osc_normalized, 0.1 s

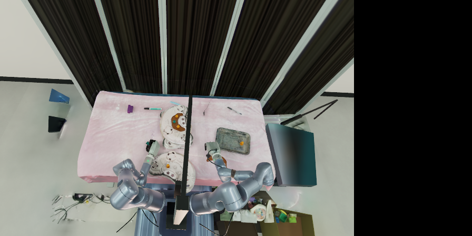R 364 -193 72, -3 45 -89, 99 17 4, 29, tips -20 94 119, -36 122 139, -40 79 98, -50 82 79, -68 78 74. L 429 220 13, 55 59 -58, 73 -68 0, 17, tips -11 94 111, 6 114 138, 15 78 86, 28 81 72, 46 79 68. Camera -146 24 1382, 51 0 -86, 4 -100 3

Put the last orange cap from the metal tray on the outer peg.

[0.032, -0.083, -0.003, 0.010, 0.002, -0.095, 0.32, 0.000, 0.000, 0.000, 0.000, 0.000, 0.000, 0.000, 0.000, 0.000, 0.000, 0.000, 0.000, 0.000, 0.000, 0.000, 0.000, 0.000, 0.000, 0.000, 0.000, 0.000, 0.83, 0.000, 0.000, 0.000, 0.000, 0.000, 0.000, 0.000, 0.000, 0.000, 0.000, 0.000, 0.000, 0.000, 0.000, 0.000]
